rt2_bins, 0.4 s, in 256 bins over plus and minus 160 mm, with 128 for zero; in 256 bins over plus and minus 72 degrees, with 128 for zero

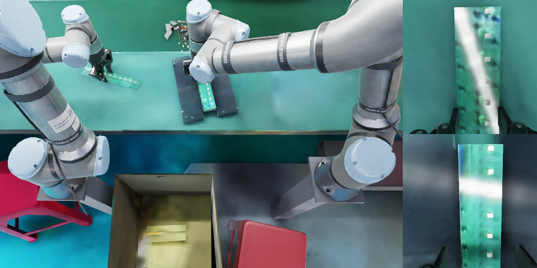R 405 -10 60, -1 -3 -100, 19 -98 3, 77. L 444 398 10, 0 0 -100, 95 -31 -1, 47. Camera -240 -29 909, 42 2 -91, 1 -100 -2

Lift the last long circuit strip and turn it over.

0 128 128 148 129 128 128 57 127 125 167 126 127 127 232
